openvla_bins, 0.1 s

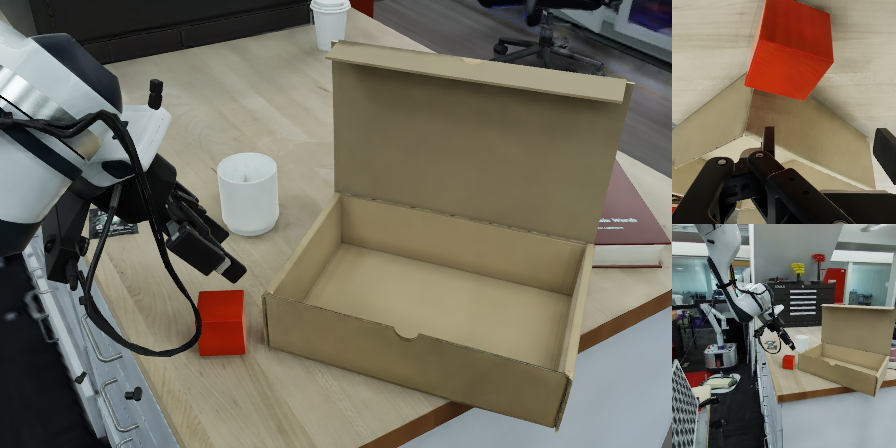R -119 35 805, 58 55 60, -36 -48 80, 73. Camera 590, 0 -81 -58

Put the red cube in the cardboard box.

128 130 129 129 129 128 211
